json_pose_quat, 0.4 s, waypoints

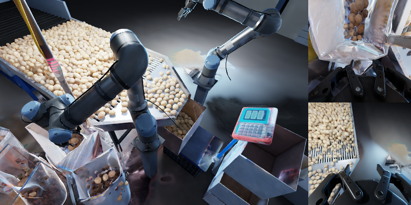R 376 -447 638, 50 1 -87, 1 -100 -1, 87. L 278 687 324, -15 -15 -98, 14 -98 13, 63. Camera -318 678 1110, 43 -48 -76, -75 -66 -1
{"right": {"position": [0.376, -0.447, 0.638], "rotation": [0.006, -0.966, -0.001, -0.257], "gripper": 0.087}, "left": {"position": [0.278, 0.687, 0.324], "rotation": [0.071, 0.992, 0.066, -0.080], "gripper": 0.063}}

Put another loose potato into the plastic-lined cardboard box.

{"left": {"position": [0.208, 0.621, 0.404], "rotation": [0.032, 0.966, 0.249, -0.056], "gripper": 0.062}}
